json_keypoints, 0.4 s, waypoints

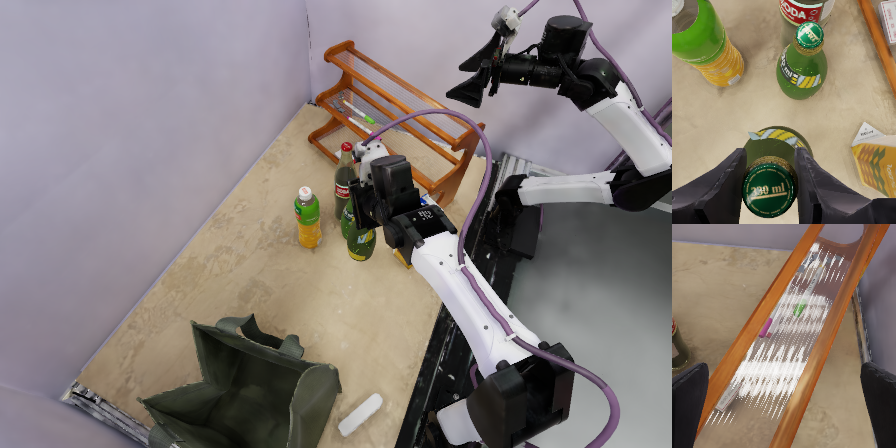R 244 -328 398, 99 -2 -17, 0 -99 11, 90. L 324 5 265, 59 -55 -59, -68 -73 0, 29. Camera 177 438 874, 25 -50 -83, -90 -44 0
{"right": {"points": [125.3, -325.7, 418.2, 243.6, -273.2, 392.0, 243.5, -382.9, 403.9]}, "left": {"points": [252.8, 71.2, 335.4, 307.6, -12.4, 264.6, 340.6, 23.3, 264.7]}}

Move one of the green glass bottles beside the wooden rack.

{"right": {"points": [125.3, -325.7, 418.3, 243.7, -273.1, 392.3, 243.5, -382.9, 404.2]}, "left": {"points": [254.6, 69.2, 295.7, 319.1, -2.9, 223.9, 332.6, 11.9, 224.0]}}
